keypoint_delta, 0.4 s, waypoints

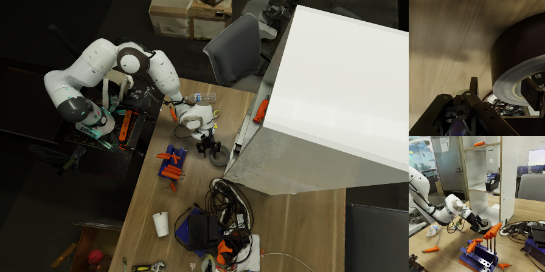R 31 1220 259, 11 78 -62, 99 -11 5, 51. Camera 1271, 0 95 30, 100 0 0

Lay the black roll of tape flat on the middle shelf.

R502503499554500509452510504
